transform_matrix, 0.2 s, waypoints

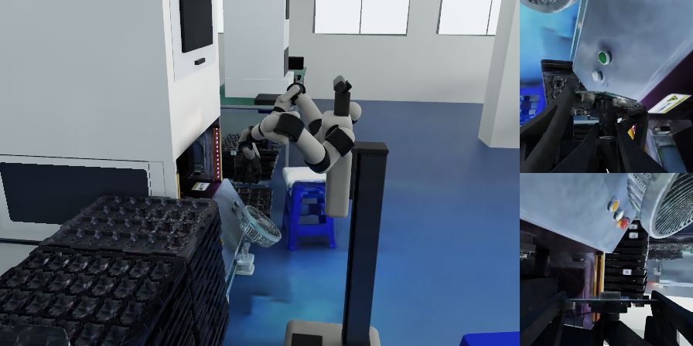R 379 22 91, 27 82 -50, -96 28 -4, 69. L 377 20 112, 28 -41 -87, 93 33 14, 13. Camera 66 1790 782, 13 -93 -34, -99 -13 0
right matrix: -0.104 -0.959 0.265 0.379 -0.491 0.281 0.825 0.022 -0.865 -0.045 -0.500 0.091; gripper: 0.069
left matrix: -0.228 0.934 0.275 0.377 0.854 0.327 -0.405 0.020 -0.468 0.143 -0.872 0.112; gripper: 0.013

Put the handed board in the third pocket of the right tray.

right gripper: 0.052
left matrix: -0.228 0.934 0.274 0.377 0.854 0.327 -0.404 0.020 -0.467 0.142 -0.873 0.112; gripper: 0.000
